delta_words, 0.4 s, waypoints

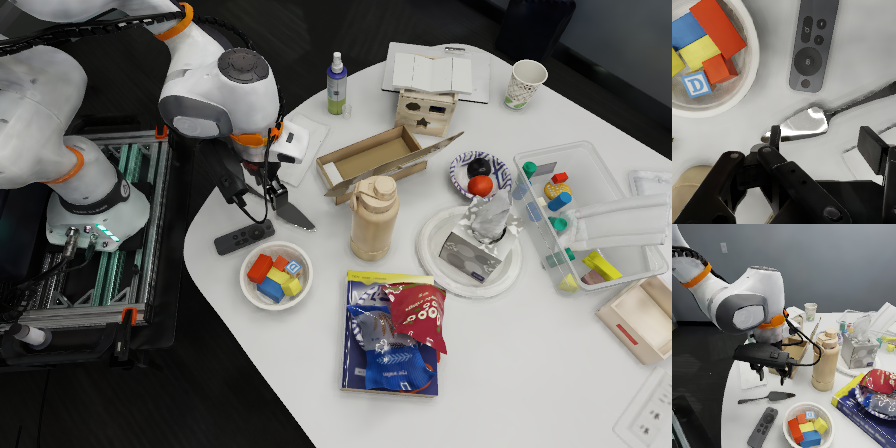R -142 775 479, -4 100 -1, -53 -1 85, 67. Camera 918, 0 88 47, 100 0 0

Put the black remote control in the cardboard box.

R left 39 down 5 near 16 cw 8 tipright 2 close 1
